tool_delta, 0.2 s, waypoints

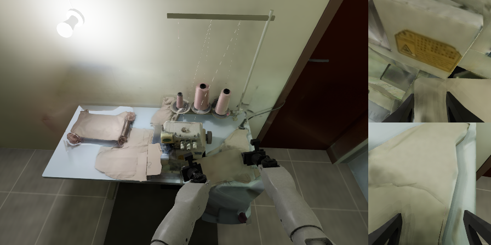R 368 936 477, -11 70 70, 99 0 15, 69. L 21 945 400, -25 70 67, 94 0 35, 36. Base. Camera 982, 0 80 60, 100 0 0

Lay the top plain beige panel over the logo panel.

R494500503500500500502 L495497504500500500501 B500500500
